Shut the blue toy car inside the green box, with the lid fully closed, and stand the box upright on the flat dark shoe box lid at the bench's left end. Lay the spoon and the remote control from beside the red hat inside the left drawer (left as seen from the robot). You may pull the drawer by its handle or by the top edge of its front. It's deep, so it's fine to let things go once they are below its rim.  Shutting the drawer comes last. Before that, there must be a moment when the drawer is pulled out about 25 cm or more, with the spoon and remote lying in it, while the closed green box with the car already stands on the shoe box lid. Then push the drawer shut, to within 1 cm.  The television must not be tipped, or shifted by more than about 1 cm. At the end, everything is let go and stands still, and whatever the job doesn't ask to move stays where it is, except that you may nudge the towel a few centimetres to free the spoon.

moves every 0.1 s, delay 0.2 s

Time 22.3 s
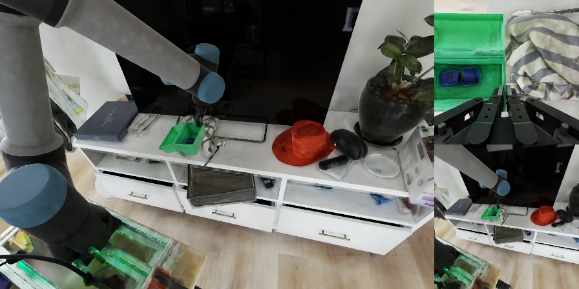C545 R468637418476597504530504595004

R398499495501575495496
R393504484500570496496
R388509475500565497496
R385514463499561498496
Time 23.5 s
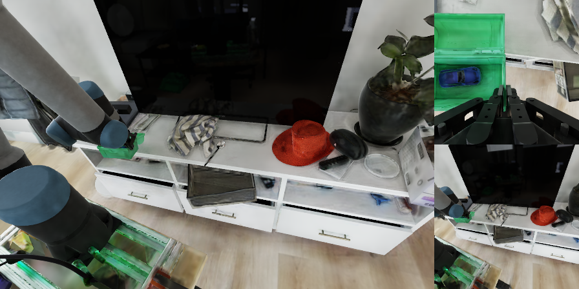C545 R397648400502598517599501483004

R491518493500504499496
R495509497
R498504499
hold
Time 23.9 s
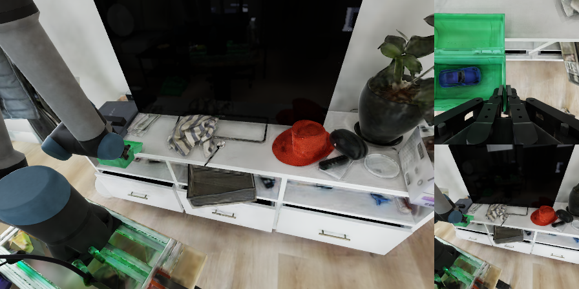C545 R392656396504599517597500474004

hold
hold
hold
hold
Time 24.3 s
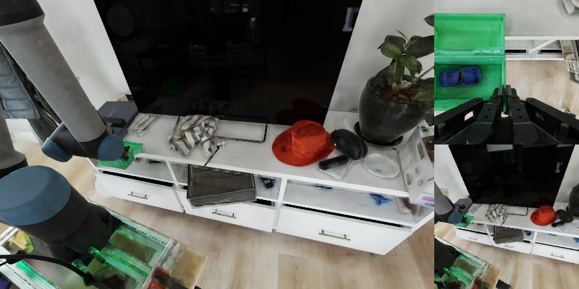C545 R391657395505599516596500474004

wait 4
R500508501499500501496
R500518500
R500533499495500502496
R500545498492500503496
R499554498488500504496
R499560497484500505496
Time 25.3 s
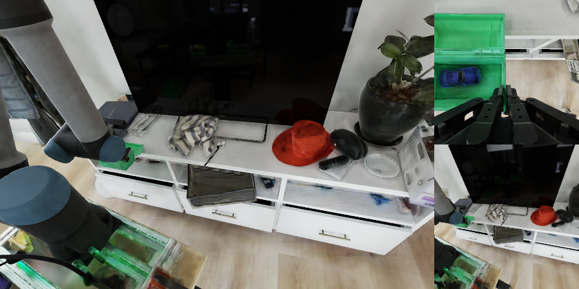C545 R391660395504599515597500474004

R499562497484500504496
R499564497485500504496
R500559501489500503496
R501555504493500502496
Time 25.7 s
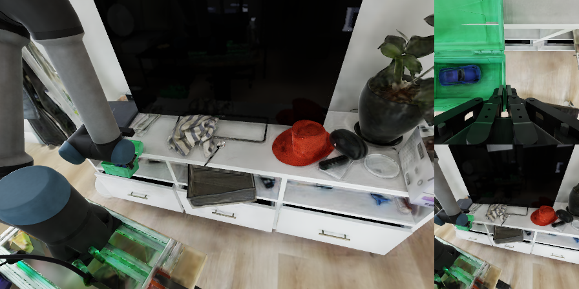C545 R391673396501600505597500474004

R502546508496500501496
R503539511
R502527509
R502518507
